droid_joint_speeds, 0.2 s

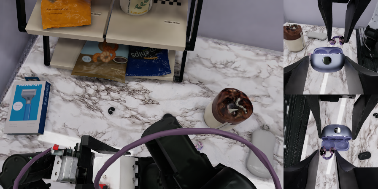R joints 51 92 101 -70 -28 -48, 181 8 259, -11 64 -76, 97 25 7, 28. L joints -30 62 16 61 47 -12, 192 47 229, 20 -96 17, -98 -20 1, 63. Camera 156 -5 777, 38 10 -92, 25 -97 0

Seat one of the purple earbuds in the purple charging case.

[0.02, 0.04, -0.01, 0.03, 0.00, 0.04, 0.79, 0.00, 0.00, 0.00, 0.00, 0.00, 0.00, 0.79]
